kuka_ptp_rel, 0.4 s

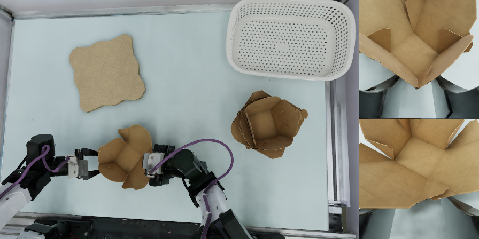R joints 36 108 30 50 -45 -18, 239 6 32, 9 94 -33, 99 -11 -3, 67. L joints -6 86 32 -12 62 61, 237 145 59, 10 -90 -41, -99 -12 3, 41. Camera 295 -193 872, 10 13 -99, 2 -99 -13

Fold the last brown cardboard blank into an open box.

R: PTP_REL {A1 3.05, A2 1.05, A3 2.25, A4 3.07, A5 1.72, A6 3.39}
R: GRIP(53.0)
L: PTP_REL {A1 -0.27, A2 0.27, A3 0.10, A4 1.04, A5 0.06, A6 -0.73}
L: GRIP(40.0)
